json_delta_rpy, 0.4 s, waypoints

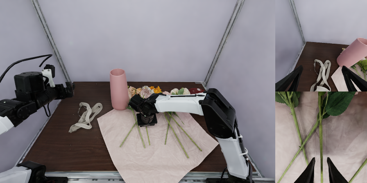R 298 -46 44, 32 3 -95, 14 -99 2, 31. L 330 353 288, 94 -2 -34, 1 -100 9, 94. Camera -157 0 667, 77 0 -64, 0 -100 1

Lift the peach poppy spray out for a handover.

{"right": {"position": {"x": 1.0, "y": 0.9, "z": -21.9}, "rotation": {"roll": 0.4, "pitch": -0.3, "yaw": 0.2}, "grip": 0.32}, "left": {"position": {"x": 0.0, "y": 0.0, "z": 0.1}}}
